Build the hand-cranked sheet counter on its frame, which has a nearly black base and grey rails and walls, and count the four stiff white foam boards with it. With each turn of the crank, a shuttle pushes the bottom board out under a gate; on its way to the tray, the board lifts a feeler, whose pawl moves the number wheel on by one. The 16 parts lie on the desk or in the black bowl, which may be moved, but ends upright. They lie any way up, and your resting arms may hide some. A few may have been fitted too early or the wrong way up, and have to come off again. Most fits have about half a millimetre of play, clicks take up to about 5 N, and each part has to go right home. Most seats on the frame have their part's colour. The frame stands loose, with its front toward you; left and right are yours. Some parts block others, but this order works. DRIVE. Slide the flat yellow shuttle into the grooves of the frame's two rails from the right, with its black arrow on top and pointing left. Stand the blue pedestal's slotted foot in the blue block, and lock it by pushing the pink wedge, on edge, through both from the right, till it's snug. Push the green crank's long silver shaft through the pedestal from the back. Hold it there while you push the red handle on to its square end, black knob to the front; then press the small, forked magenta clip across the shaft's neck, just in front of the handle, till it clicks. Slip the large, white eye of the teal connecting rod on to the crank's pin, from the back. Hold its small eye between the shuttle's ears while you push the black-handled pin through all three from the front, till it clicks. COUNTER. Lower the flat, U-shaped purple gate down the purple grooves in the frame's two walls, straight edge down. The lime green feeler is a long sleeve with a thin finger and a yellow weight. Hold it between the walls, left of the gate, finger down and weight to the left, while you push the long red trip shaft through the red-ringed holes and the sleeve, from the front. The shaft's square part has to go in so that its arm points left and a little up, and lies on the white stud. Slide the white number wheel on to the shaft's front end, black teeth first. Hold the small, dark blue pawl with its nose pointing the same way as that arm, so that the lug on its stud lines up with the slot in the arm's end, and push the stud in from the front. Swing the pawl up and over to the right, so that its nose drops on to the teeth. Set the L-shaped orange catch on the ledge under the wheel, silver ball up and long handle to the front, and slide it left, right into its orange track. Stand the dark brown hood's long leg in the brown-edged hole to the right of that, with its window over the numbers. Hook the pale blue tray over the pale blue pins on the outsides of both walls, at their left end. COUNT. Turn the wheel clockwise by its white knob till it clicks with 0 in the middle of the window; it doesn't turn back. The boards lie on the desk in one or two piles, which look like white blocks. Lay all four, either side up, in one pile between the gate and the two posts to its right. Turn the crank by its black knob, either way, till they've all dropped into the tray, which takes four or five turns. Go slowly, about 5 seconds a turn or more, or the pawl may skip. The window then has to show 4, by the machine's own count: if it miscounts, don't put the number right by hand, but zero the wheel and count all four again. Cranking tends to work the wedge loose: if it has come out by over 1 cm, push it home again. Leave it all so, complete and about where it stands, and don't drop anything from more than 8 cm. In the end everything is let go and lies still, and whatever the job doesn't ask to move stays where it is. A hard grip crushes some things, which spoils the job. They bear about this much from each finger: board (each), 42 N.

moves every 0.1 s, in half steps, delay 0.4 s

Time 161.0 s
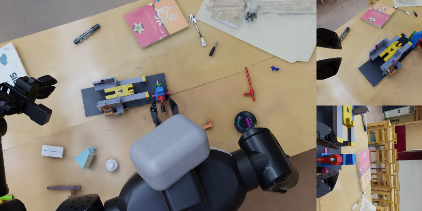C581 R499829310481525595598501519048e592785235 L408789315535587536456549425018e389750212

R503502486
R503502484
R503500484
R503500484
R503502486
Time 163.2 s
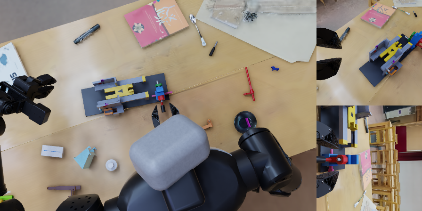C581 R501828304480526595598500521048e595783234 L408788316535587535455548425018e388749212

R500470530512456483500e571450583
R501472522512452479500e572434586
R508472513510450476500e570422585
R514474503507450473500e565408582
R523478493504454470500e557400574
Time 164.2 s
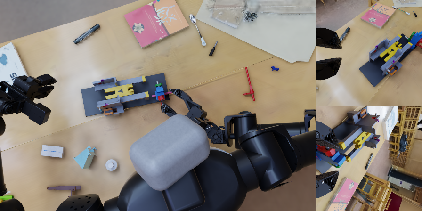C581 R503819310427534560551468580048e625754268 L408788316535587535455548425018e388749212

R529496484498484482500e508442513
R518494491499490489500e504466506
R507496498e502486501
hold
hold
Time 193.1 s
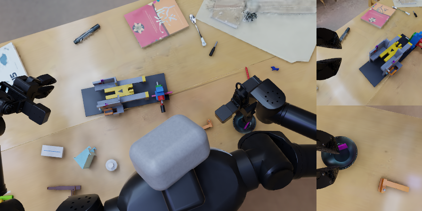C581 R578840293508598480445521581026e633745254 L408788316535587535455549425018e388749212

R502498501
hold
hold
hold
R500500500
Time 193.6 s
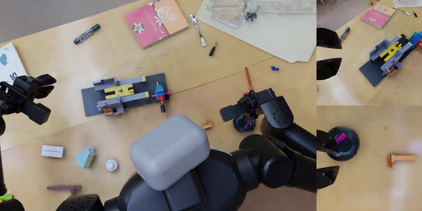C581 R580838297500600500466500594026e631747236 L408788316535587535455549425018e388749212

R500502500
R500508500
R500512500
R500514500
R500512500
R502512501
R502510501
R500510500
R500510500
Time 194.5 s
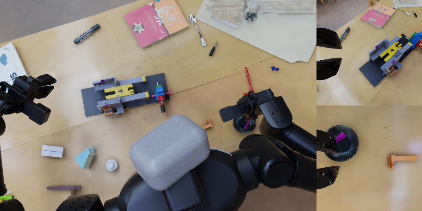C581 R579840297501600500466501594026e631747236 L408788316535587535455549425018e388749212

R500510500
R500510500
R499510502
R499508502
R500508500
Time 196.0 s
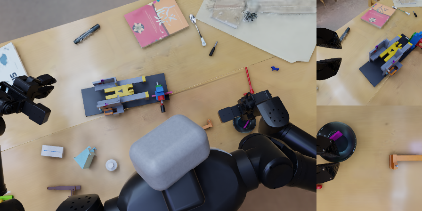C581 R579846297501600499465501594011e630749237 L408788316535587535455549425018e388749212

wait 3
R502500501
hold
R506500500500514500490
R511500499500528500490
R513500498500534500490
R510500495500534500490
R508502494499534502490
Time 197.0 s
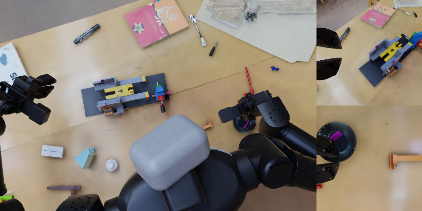C581 R580845297500600500467500594011e630749236 L408788316535587535455549425018e388749212

R504502493497532501490
R501502492497520501490
R499502491499518502491
R503502492499524502491
R501502492497520503491
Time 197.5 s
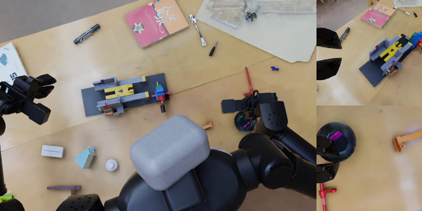C581 R584845298501600501496499600011e626755231 L408788316535587535455549425018e388749212

R500502494497520503491
R502502494499524502491
R502502494499522502491
R501502496499520502491
R503500497499522502491
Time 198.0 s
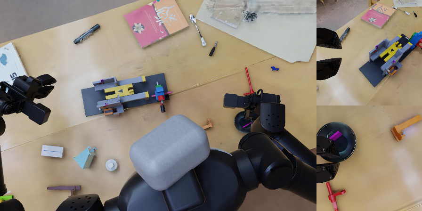C581 R585845297501600501513499599011e623758229 L408788316535587535455549425018e388749212

R503500497500522500491
R503500497500524500491
R503502499499524502491
R502502501499520502491
R499502502500510500491
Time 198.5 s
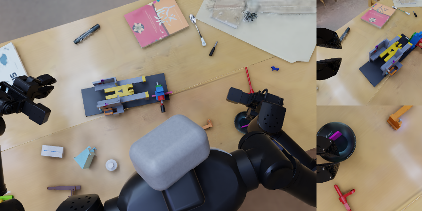C581 R588845296501600500535500594010e619762227 L408788316535587535455549425018e388749212

hold
hold
hold
hold
hold
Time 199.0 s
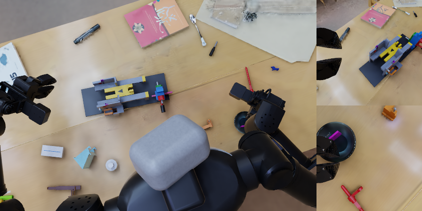C581 R589845296501600499549500587010e616765227 L408788316535587535455549425018e388749212

R497502501502500501515
R497502501502500501515
R499500497499502502512
R499500497499502502505
hold
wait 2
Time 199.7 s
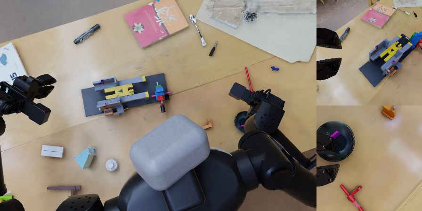C581 R588846296501600500549499587019e616765227 L408788316535587535455549425018e388749212

R500488500
R500474500
R501474503
R501476503
R502472501
R502474501
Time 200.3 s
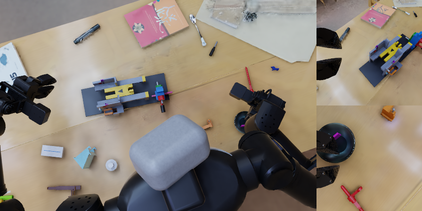C581 R588844296500600500550500587023e617765227 L408788316535587535455549425018e388749212

R499488502
R500496500
hold
hold
hold
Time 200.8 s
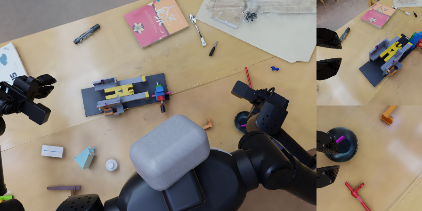C581 R588838296500600500550500587023e619762229 L408788316535587535455549425018e388749212

hold
R493502502497494501500e506500515
R475510504488484504500e514498545
R459514503478472507500e523494580
R461512503472462507500e530484603
R481504500468460502500e530470616
R508492501466466495500e526458615
R527484503469474492500e520452602
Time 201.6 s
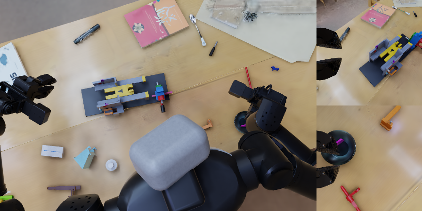C581 R585839295497600493543507590023e622761235 L408788316535587535455549425018e388749212

R534480505477482492500e514454577
R526484505486490493500e508468545
R511494504495496496500e502488520
hold
hold
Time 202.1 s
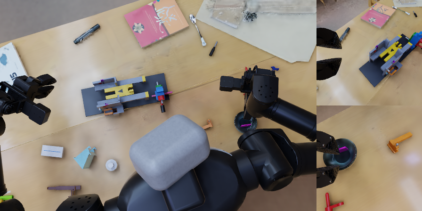C581 R584838294504593464516535592023e628753260 L408788316535587535455549425018e388749212

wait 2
R498502499497496501500e500498506
R494508494490490503500e497496520
R492512491484486505500e494492536
R494512487477482507500e492484548
R499508489477482507500e493478552
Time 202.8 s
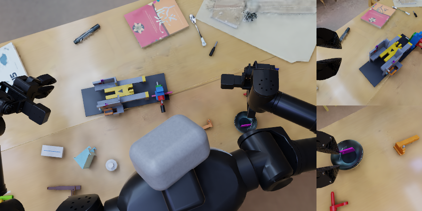C581 R586837294507591460514539591023e629749265 L408788316535587535455549425018e388749212

R507504492477488507500e494472549
R512498496479492506500e495470540
R514496503486496504500e498474529
R509496503492500504500e499482516
R506498502e501492504
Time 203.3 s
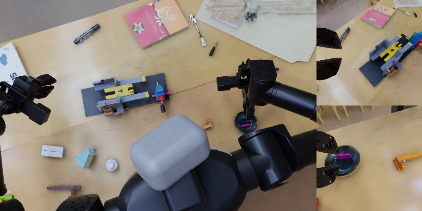C581 R585839290508583444499556583023e628746275 L408788316535587535455549425018e388749212

hold
hold
hold
hold
R501502498501498498500e501502498
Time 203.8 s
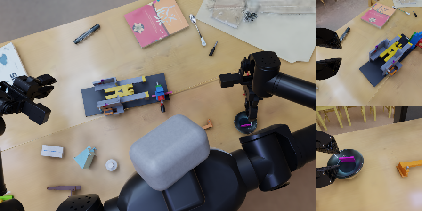C581 R587839290507577437495563577023e627741280 L408788316535587535455549425018e388749212

R506504494503492497500e502502494
R510508489508484496500e504502489
R516512484512478496500e507502486
R515510482515474494500e508502482
R513508486516470495500e509502480
R505502485518470496500e510502476
R498496489520470498500e510500476
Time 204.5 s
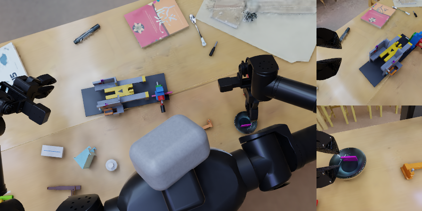C581 R589840289514580442490560580023e628741279 L408788316535587535455549425018e388749212

R487492489521470501500e511498474
R481486494522472503500e510496476
R475480493521476507500e510494476
R473478497519480506500e509494480
R475478498515484505500e505496485
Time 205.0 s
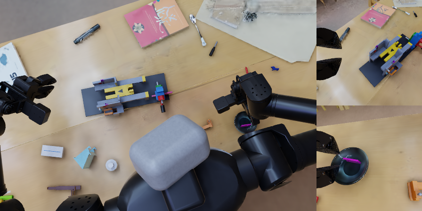C581 R591841288529587461472547584023e630741274 L408788316535587535455549425018e388749212

R480482497511490504500e504498489
R488488498508494503500e503498492
R494496498e501498496
hold
hold
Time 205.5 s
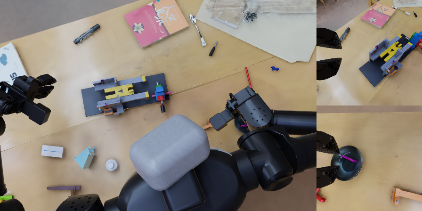C581 R585836288531594486452528583023e632740269 L408788316535587535455549425018e388749212

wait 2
R497502501e501500498
R497508501506498502500e502506488
R497518501512498502500e503512473
R498526493516496503500e503518461
R499528489518494504500e502518450
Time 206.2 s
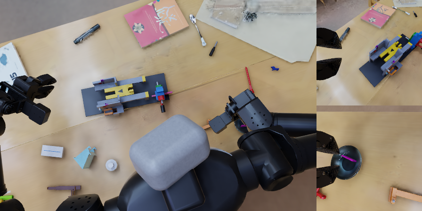C581 R584835288530595489450526583023e632740267 L408788316535587535455549425018e388749212

R503526484518494502500e502518439
R505522480521494501500e500516432
R508516475523494500500e499512428
R510510472522494497500e498504425
R511502468520492496500e498498425
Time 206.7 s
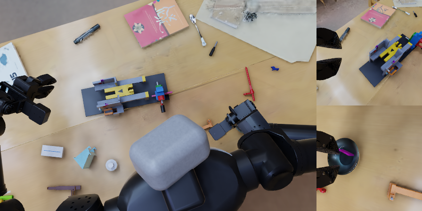C581 R582840289527596505445511583023e633744259 L408788316535587535455549425018e388749212

R511496468518492496500e497490427
R513490468515492494500e497486435
R509488474512492496500e497484446
R508490477510496495500e497488461
R506494483506498496500e496494475
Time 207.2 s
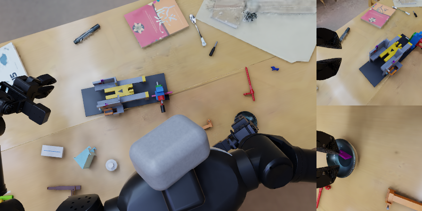C581 R583841287527592528440493580023e633746243 L408788316535587535455549425018e388749212

R504500489e499496489
R501502496
hold
hold
hold
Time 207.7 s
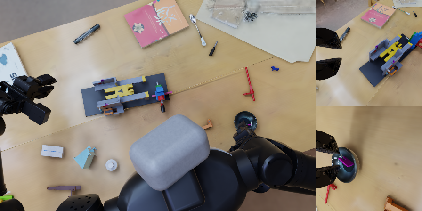C581 R585838282528587540435487575024e632743231 L408788316535587535455549425018e388749212

R502502501497504501500e501500503
R509506505492514504500e498506506
R513508513487526506500e497512508
R509506516484534509500e493520508
R499502516483536513500e492522510
R487498513482534517500e492522510
R479492512483530518500e492520510
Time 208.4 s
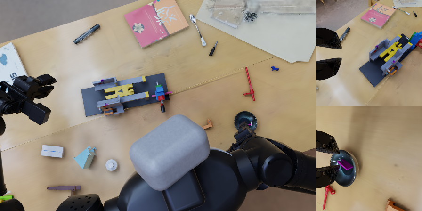C581 R587840281530589533441490580024e632744231 L408788316535587535455549425018e388749212

R480490510487524514500e493516508
R484492509492514510500e496510507
R492496506496506505500e499504504
hold
hold
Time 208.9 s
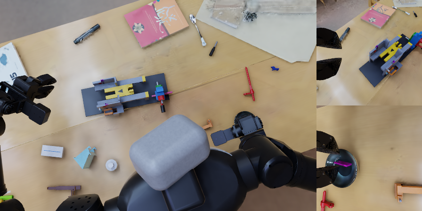C581 R585840282524597508467500594024e630748233 L408788316535587535455549425018e388749212

hold
hold
hold
hold
R500500500497502501500e500500500
R501502503492510504500e499504504
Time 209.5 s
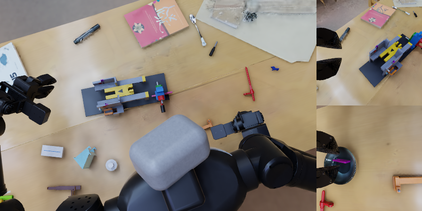C581 R584840283522598505471502596024e629749234 L408788316535587535455549425018e388749212

R500504506489518509500e496510505
R498502512485524514500e494512506
R495496515484526516500e494514506
R492490518487522514500e493514508
R493492514492514510500e496510507
R499496510e499504504
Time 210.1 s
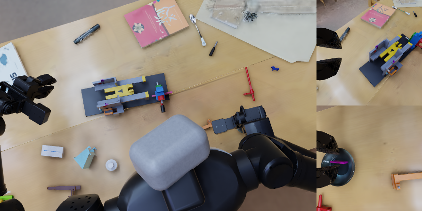C581 R583841283516599495480508598024e629751234 L408788316535587535455549425018e388749212

hold
hold
hold
hold
R501506498498498499500
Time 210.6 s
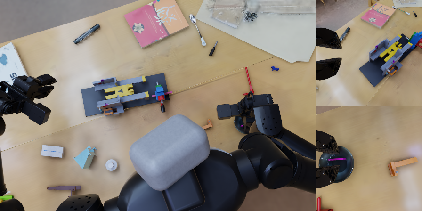C581 R581839285506599485491515598024e628753235 L408788316535587535455549425018e388749212

R499512496497496501500
R499512496
R501510496499498502500e511486512
R501508496e512482515
R503506497
R501508496499498502500
R501510496
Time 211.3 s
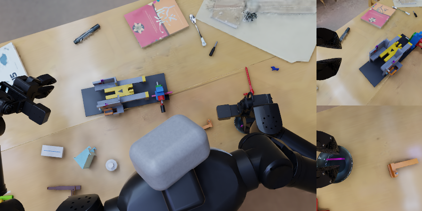C581 R581841285505599485490516598024e628753236 L408788316535587535455549425018e388749212

R504510495497498501500
R500510494e506492506
R501508496499498502500e506492506
R501504496
R503506497
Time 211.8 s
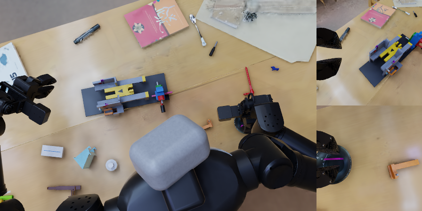C581 R581843284504599484488516598024e629751237 L408788316535587535455549425018e388749212

R503508499
R501508498
R501506498
R499504497500500500477
R499502497500500500477
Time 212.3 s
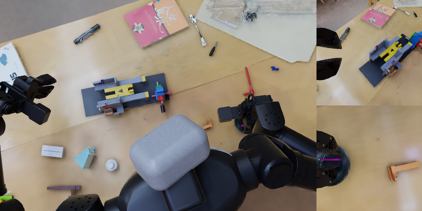C581 R581845284503599484487516598024e630750237 L408788316535587535455549425018e388749212

R500500500500500500485
hold
hold
hold
hold
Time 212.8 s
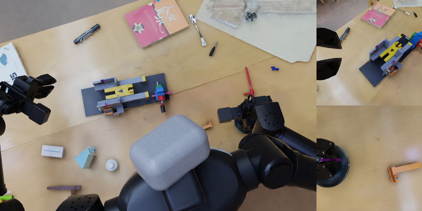C581 R581846283503599484487517598004e630750237 L408788316535587535455549425018e388749212

hold
hold
hold
R484480503496498507498e500500506
R457440508488494517498e503500516
R455428514488492517498e502500518
R477460518497494508498e502500511
R496490507
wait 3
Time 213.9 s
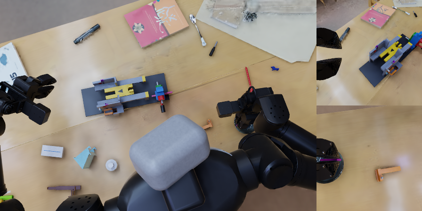C581 R575837284495597476481522596004e630750239 L408788316535587535455549425018e388749212

R489500502501500504498e497506497
R455502508498500518498e486524493
R410498522496500537498e471548492
R374486541500502551498e457566496
R347464558502502562498e446574503
R336440564506500568498e439576511
R347422570510498565498e437570517
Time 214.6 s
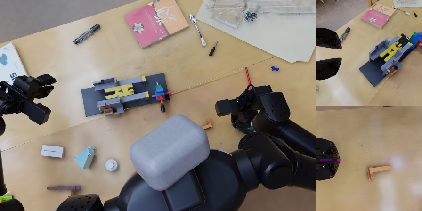C581 R570836284489596475479522595004e629752239 L408788316535587535455549425018e388749212

R379420558508498556498e445556519
R425442540507500536498e466532514
R473478518504502514498e485512506
R494496506
hold
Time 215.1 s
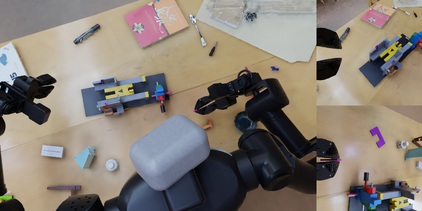C581 R529822297437574476468504595004e615770240 L408788316535587535455549425018e388749212

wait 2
R489504502498502506498e493506502
R459512507494504519498e474520502
R425518510488508536498e453536503
R402518515484512547498e437542506
R399512518481514549498e432542508
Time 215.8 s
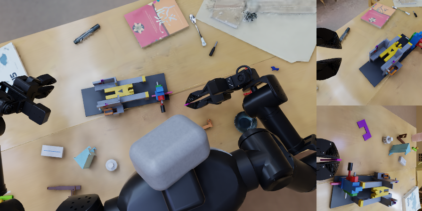C581 R522818301429567478468498595004e610774241 L408788316535587535455549425018e388749212

R411504518484512541498e439534511
R441500512491508526498e459522509
R475500504496504511498e484508503
R493500502
hold
